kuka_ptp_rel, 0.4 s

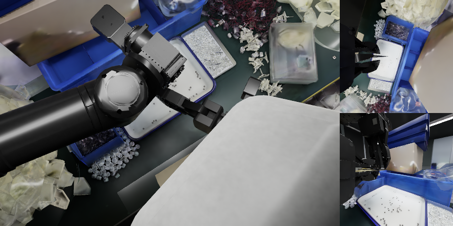R joints 40 -8 10 -126 -86 14 3, 349 -56 174, 87 46 -15, -13 -7 -99, 2. L joints -85 18 -101 -112 157 -26 83, 381 -50 186, 22 2 -98, 28 -96 4, 23. Camera 154 31 895, 18 -12 -98, -54 -84 0

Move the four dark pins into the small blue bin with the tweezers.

R: PTP_REL {A1 0.11, A2 0.00, A3 0.02, A4 0.04, A5 0.08, A6 -0.03, A7 0.18}
R: GRIP(0.0)
L: PTP_REL {A1 -1.90, A2 -0.27, A3 -1.18, A4 -0.78, A5 2.01, A6 -1.04, A7 -1.07}
L: GRIP(24.1)
